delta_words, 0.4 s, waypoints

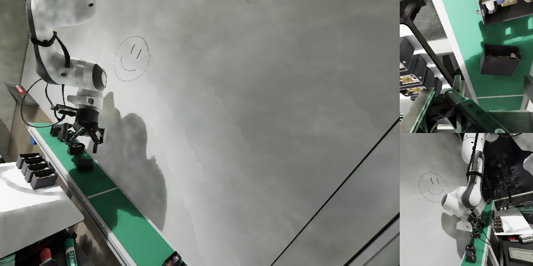R -293 404 569, 37 85 -38, 67 4 74, 77. Camera 511, 12 23 97, 89 -45 0

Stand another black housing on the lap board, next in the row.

R right 16 down 19 away 6 tipnear 1 cw 1 tipright 4 close 1
